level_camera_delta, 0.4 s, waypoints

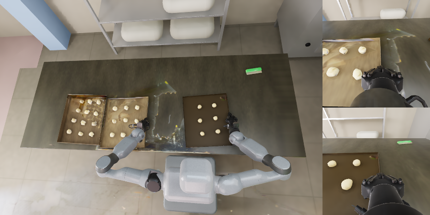R 337 1715 554, -1 56 83, 100 -1 2, 3. L -375 1715 537, 5 70 71, 100 -1 -6, 3. Camera 1725, -13 93 34, 99 14 0

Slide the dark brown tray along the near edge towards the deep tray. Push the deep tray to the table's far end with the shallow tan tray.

R414504497498490502497 L423504503500499501497
